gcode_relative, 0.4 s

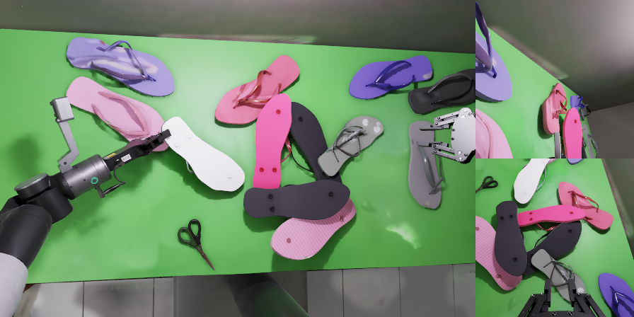R 381 -223 288, 10 57 -82, 98 -18 -1, 21. L 405 244 84, 49 -83 -27, -15 -39 91, 6. Camera 302 203 848, 7 -15 -99, -1 -99 15

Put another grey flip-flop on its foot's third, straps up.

T1 G91 G1 X0.0 Y0.3 Z0.0 A0.0 B0.0 C0.0 S22.1
T2 G91 G1 X-0.1 Y-0.2 Z22.7 A0.0 B0.0 C-0.1 S0.0
